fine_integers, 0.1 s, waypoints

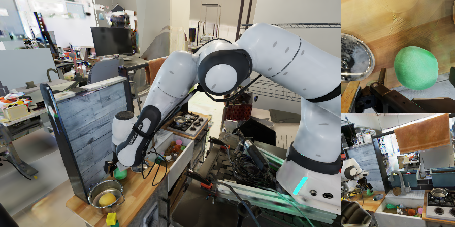R 687 212 45, 25 0 -97, 24 97 6, 85. Camera 143 604 669, 49 -75 -44, -84 -54 0
68678,21173,4550,3596,28721,429,8500

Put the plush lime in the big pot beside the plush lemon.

69075,21183,2601,3605,28775,497,4478
